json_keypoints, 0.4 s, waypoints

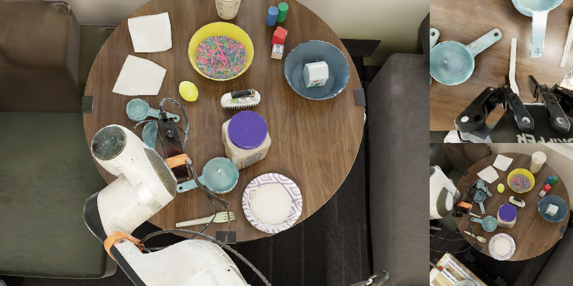R 408 271 64, 4 -13 -99, -95 -32 1, 37. Camera 147 117 1219, 30 1 -95, 4 -100 0
{"arm": {"points": [403.9, 286.8, 182.6, 435.6, 280.1, 63.5, 381.4, 261.8, 63.9]}}

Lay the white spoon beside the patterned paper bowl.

{"arm": {"points": [410.3, 280.0, 127.3, 441.0, 276.9, 7.9, 386.7, 259.3, 8.1]}}
